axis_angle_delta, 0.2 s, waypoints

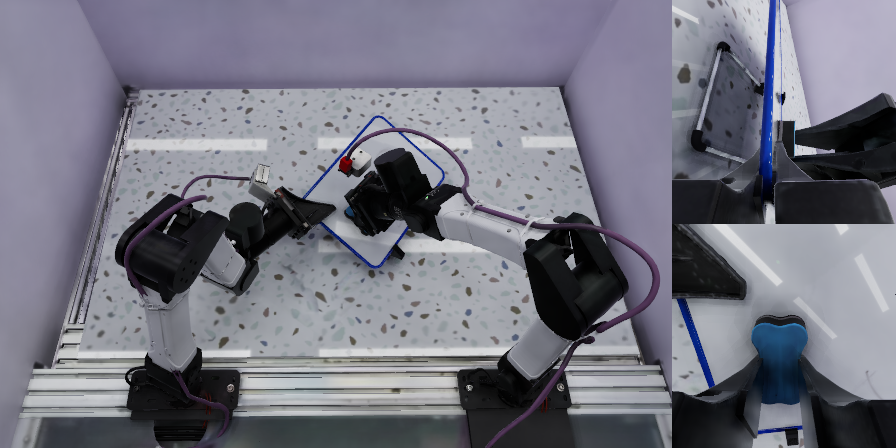R 323 -29 93, 46 55 -70, 76 -65 -2, 28. L 340 41 100, 70 -71 -9, -20 -32 93, 3. Camera -185 28 969, 49 0 -87, 0 -100 0

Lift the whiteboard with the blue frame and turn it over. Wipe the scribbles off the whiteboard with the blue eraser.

right position: 6.6 -3.4 -0.1; rotation: -0.44 0.43 0.79 2.6; gripper: 0.0
left position: -0.7 -0.6 -0.1; rotation: -0.33 0.33 -0.88 2.8; gripper: 0.0
